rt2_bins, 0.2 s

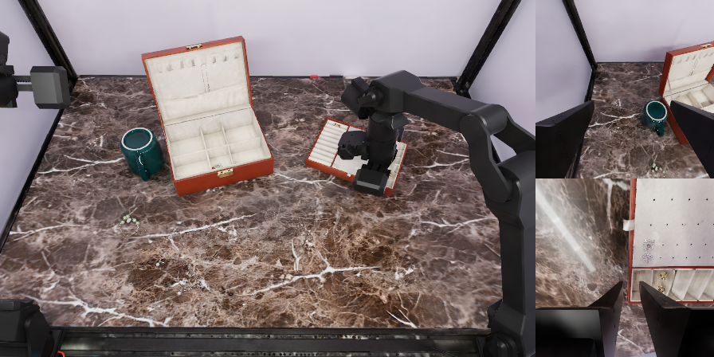R 360 -241 45, -6 -15 -99, 92 -40 0, 18. L 358 402 302, 78 0 -63, 0 -100 0, 86. Camera -121 0 721, 58 1 -82, 2 -100 0

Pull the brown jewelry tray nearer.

0 128 127 123 128 128 128 198 128 128 128 128 128 128 0
